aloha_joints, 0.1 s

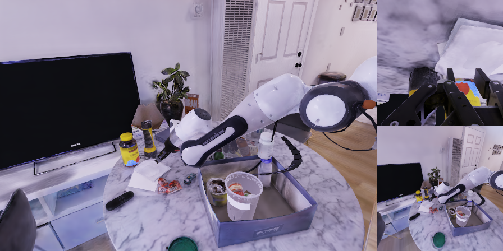R joints 5 79 12 -55 -9 174 -9, 875 201 55, 60 22 -77, -35 94 0, 33. Camera 238 598 591, 66 -61 -45, -69 -72 -3
[0.093, 1.376, 0.206, -0.956, -0.151, 3.032, -0.163, 0.37]

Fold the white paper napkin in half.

[0.086, 1.276, 0.191, -1.081, -0.153, 3.032, -0.144, 0.13]
